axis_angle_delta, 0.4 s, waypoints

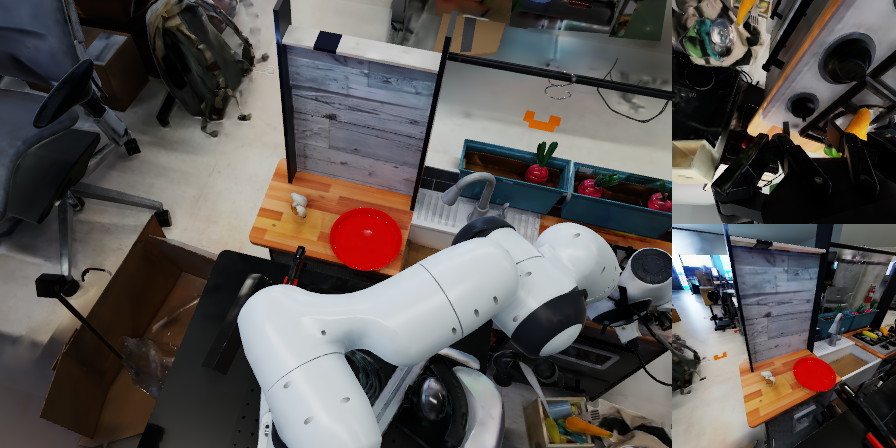R 511 -632 64, 27 -40 -88, 84 55 1, 52. Camera -185 -96 1265, 50 15 -85, 29 -96 0

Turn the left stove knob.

position: 0.2 -0.5 -3.0; rotation: -0.67 -0.52 -0.53 0.8; gripper: 5.1
